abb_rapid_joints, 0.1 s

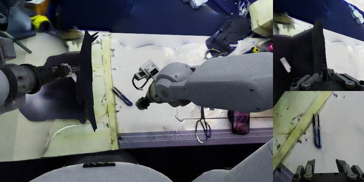R joints -95 -68 46 131 137 -23 5, 319 -157 100, 11 9 -99, 65 -76 0, 48. L joints -20 -17 45 -138 -161 11 -56, 389 73 234, 46 -50 -74, 0 -83 56, 9. Camera 125 -7 846, 30 -16 -94, -5 -99 16
T_ROB_R: MoveAbsJ [-95.2,-67.9,46.1,130.9,136.9,-23.3,4.8], vmax, fine, tool0;
T_ROB_R: g_MoveTo 47.8;
T_ROB_L: MoveAbsJ [-20.4,-16.8,45.2,-137.6,-161.0,10.7,-56.5], vmax, fine, tool0;
T_ROB_L: g_MoveTo 9.1;

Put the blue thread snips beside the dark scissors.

T_ROB_R: MoveAbsJ [-95.8,-68.4,46.7,129.7,136.4,-23.5,3.8], vmax, fine, tool0;
T_ROB_R: g_MoveTo 47.7;
T_ROB_L: MoveAbsJ [-20.0,-14.4,45.0,-137.7,-160.4,12.4,-54.2], vmax, fine, tool0;
T_ROB_L: g_MoveTo 0.0;
